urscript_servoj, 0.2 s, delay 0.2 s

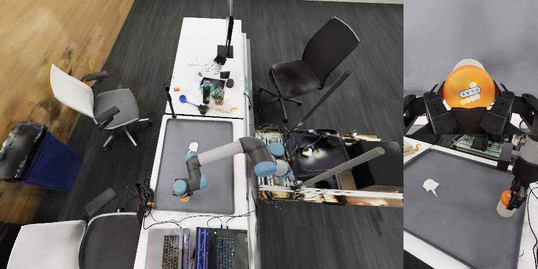R joints -161 -53 68 -105 -90 103, 654 364 150, 0 0 -100, -99 -11 0, 67. Camera 519 569 1502, 3 -45 -89, -100 -7 0
servoj([-2.8148, -0.9195, 1.1859, -1.8345, -1.5703, 1.7915])
rq_move(53)

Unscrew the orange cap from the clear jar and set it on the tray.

servoj([-2.9971, -1.2179, 1.6787, -2.0293, -1.5698, 2.1173])
rq_move(173)
